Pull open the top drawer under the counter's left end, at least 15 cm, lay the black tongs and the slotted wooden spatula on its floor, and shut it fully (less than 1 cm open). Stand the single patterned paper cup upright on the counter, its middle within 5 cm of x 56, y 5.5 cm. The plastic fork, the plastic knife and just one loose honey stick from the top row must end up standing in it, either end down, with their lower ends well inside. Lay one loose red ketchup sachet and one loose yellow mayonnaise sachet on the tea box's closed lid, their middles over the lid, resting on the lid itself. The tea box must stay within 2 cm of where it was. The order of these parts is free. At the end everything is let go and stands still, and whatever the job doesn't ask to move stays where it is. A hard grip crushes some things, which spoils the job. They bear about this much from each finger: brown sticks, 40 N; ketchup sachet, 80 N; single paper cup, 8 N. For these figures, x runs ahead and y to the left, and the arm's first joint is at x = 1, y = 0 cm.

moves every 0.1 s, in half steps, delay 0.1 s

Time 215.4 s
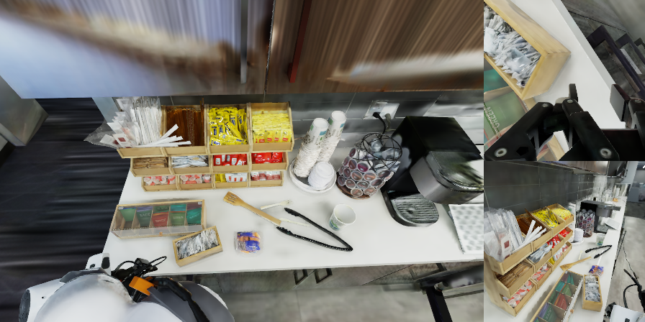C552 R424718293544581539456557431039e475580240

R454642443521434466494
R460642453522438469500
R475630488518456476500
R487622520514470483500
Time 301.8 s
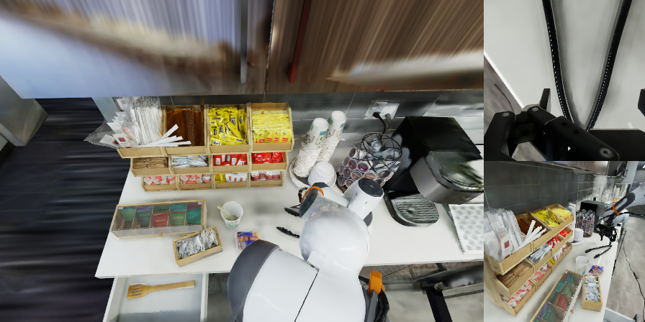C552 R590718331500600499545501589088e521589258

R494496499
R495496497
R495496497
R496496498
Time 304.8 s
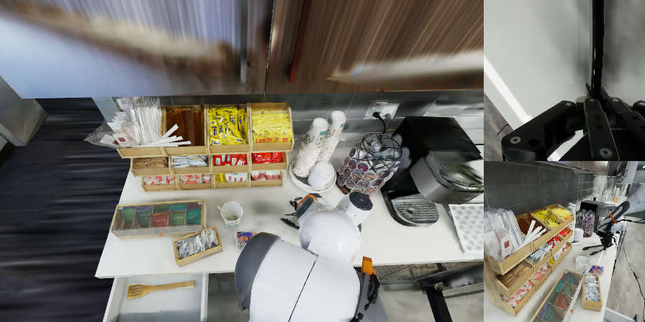C552 R589733329500600500545500589005e524594264

R500500500500500500525
R500500500500500500523
R500500500500500500513
hold
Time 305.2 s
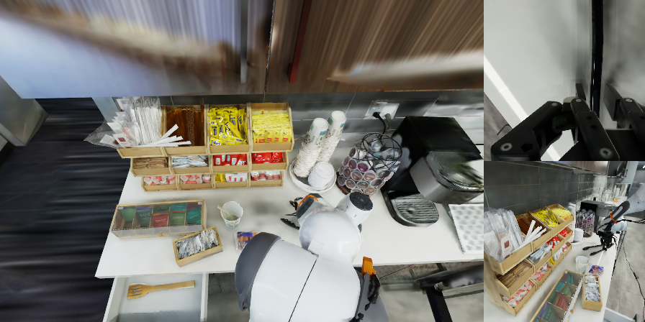C552 R590733329500600500545500589030e524594264

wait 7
R499486502
R499474502
R501448503500500500505
R502422505500502500505
R511412522500508500540
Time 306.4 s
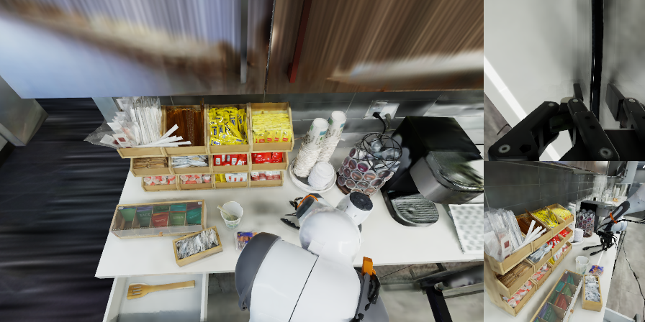C552 R590733329500600500545500589033e524594263

R522410535497516501535
R525424534497518501540
R527442531496518500540
R520460518495514497531
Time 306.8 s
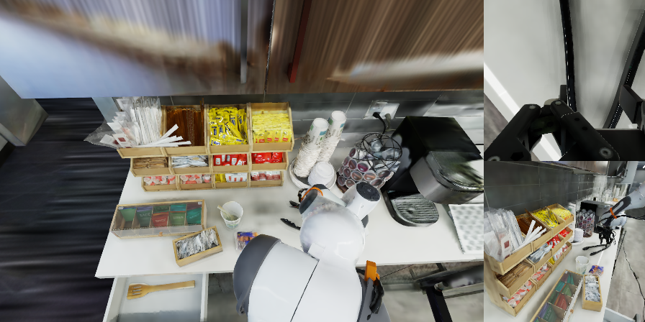C552 R592723335499600502549499587067e523592262

R514472508495510497521
R511480501495508497512
R511484497494506499500
R511482497494506499500
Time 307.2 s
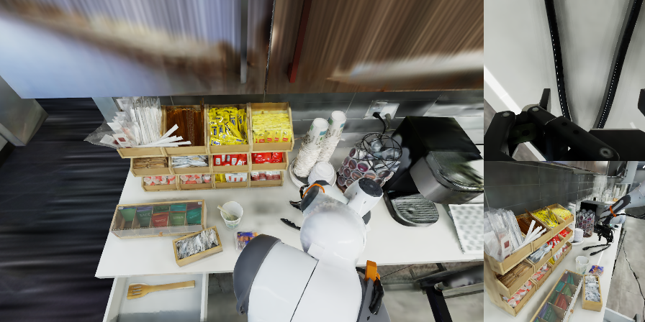C552 R592722336499600502551498586088e523593262

R511482497494506499500
R509482500495504497500
R504488500
R500494500
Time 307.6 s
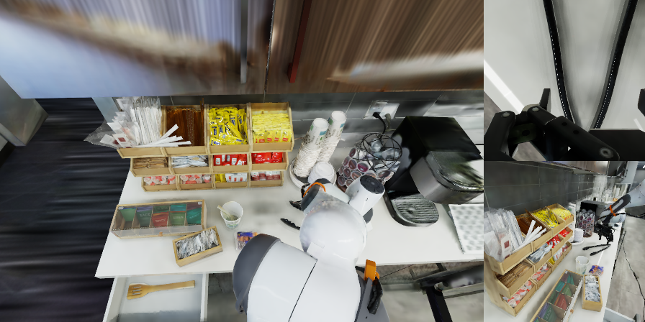C552 R594720336500600500553500585088e523593262

hold
hold
hold
hold
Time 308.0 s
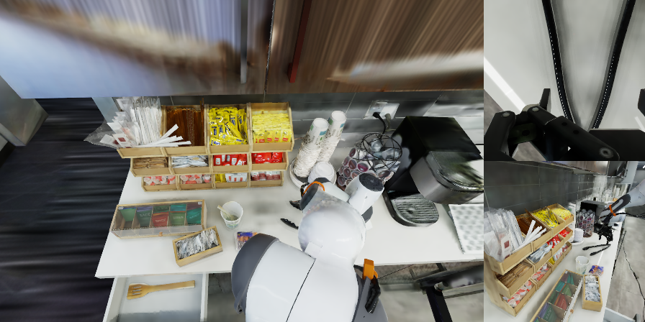C552 R594720336500600499553500585088e523593262

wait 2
R501506498
R502512496
R503522495
R504530493502496501500
R506536494
R508540498
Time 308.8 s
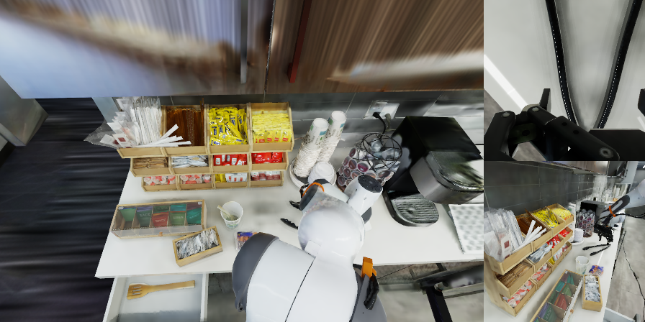C552 R593723334500600497553502585088e523594264

R508542502505496498500
R507542508507496499500
R505542512509496500500
R503540515509496500500
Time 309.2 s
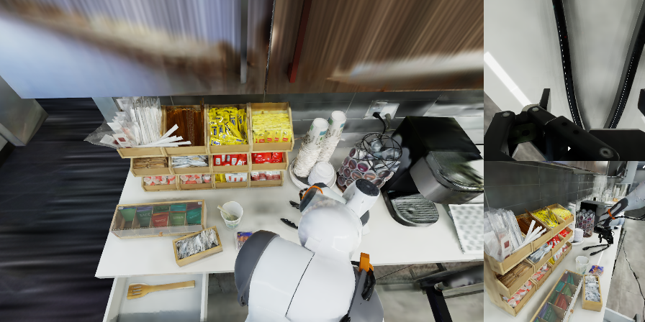C552 R594728333500600496553504585088e524596265

R503532515509498500500
R505526516509498500500
R504516518511498501500
R506510519512498500500
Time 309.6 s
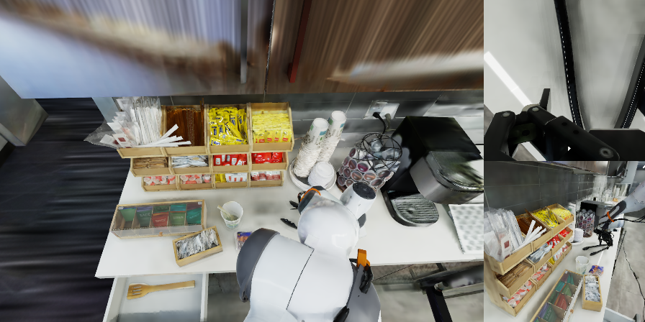C552 R594732332500600495553504585088e524598267

R506506519512496500500
R506504517509496500500
R505504516509496500500
R505504516509498500500
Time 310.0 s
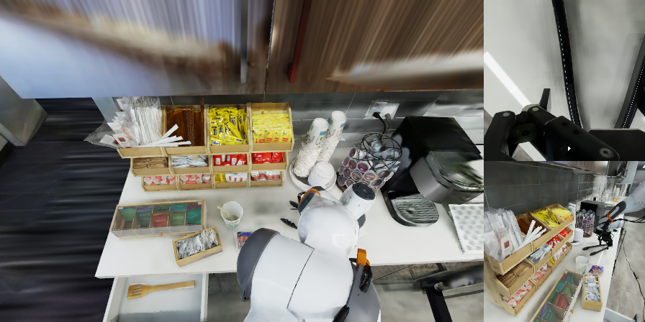C552 R594732333500600496553503585088e525598267

R504504514509498500500
R502504508
R501502503
hold
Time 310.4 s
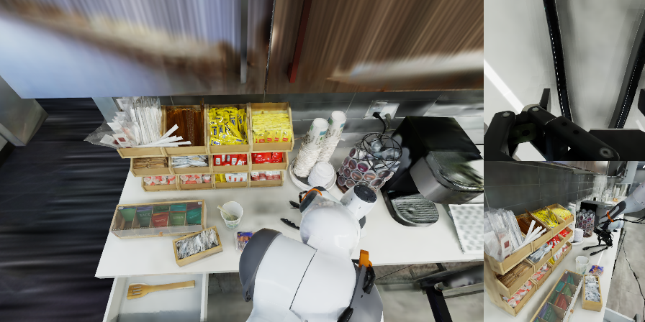C552 R595733335500600500552500585088e526598267

hold
hold
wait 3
R499500497500500500460
R499500497500500500460
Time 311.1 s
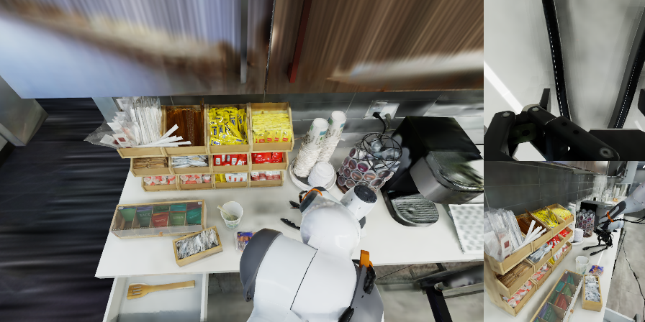C552 R595733335500600500552500586087e526598267

R499500497500500500460
R499500497498500499460
R499500497498500499460
R497500496497500501460
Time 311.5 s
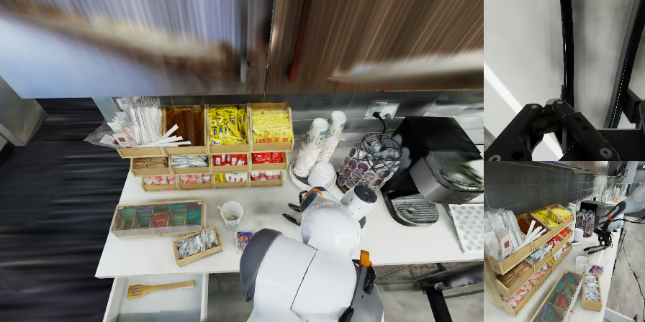C552 R595733335500600501552499586044e526598267

R496502495497500501460
R496502495497500501461
R496502495497500501461
R496502495497500501461
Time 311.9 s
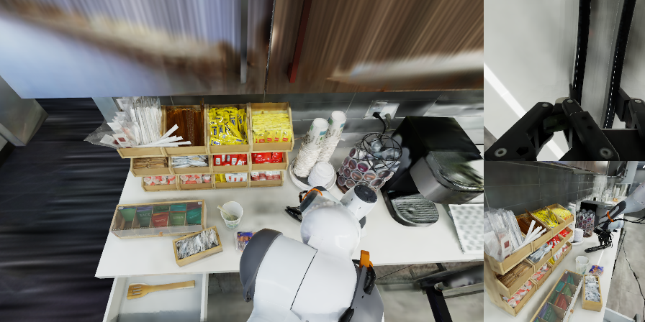C552 R595733335500600501552499586039e526598267

R496502495
R496502495
R496502495
R496502495
R497502494
R498502495
R498502495
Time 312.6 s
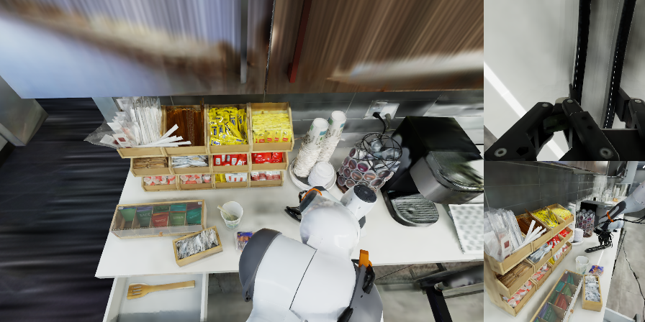C552 R594733335500600500552500586039e526598267

R500502496
R500502496
R500502496
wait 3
R502482496
R505464496
R509424496
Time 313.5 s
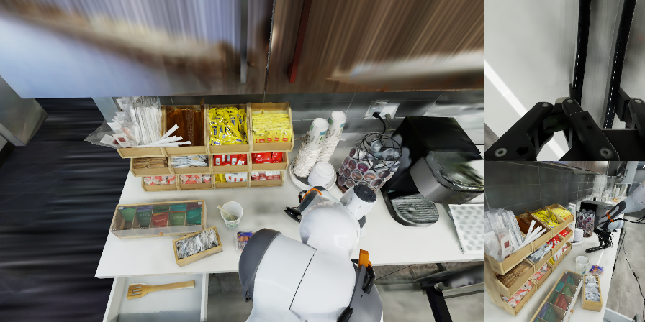C552 R594733334500600499551501586039e525598267

R514386499
R496352503505492498490
R476332503507482499490
R423346499507460499490
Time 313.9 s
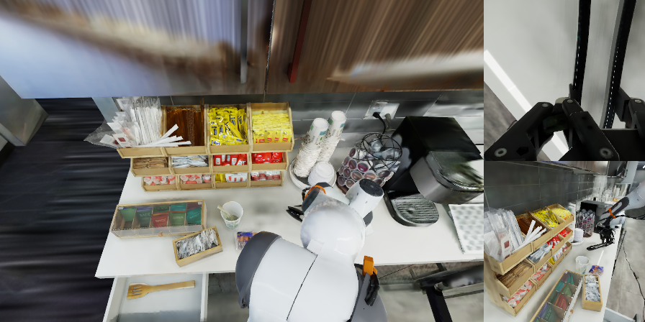C552 R595722332500600496549504587039e523593263

R375368491509438500490
R340392483509422500490
R323406478508414502490
R317410475508412502490
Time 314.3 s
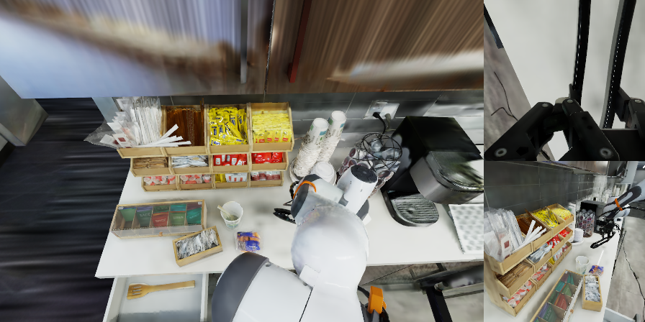C552 R576705331500600495518504598039e515581249

R321412472510410503490
R324414472510408503490
R327418471512408502490
R328424472511408501490
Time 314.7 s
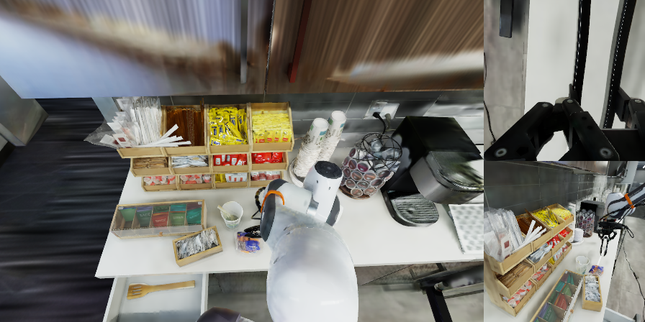C552 R552698327500600495479505598039e509574235

R328432472511408501490
R328442472511408501490
R327450473511408501490
R328460472511408501490
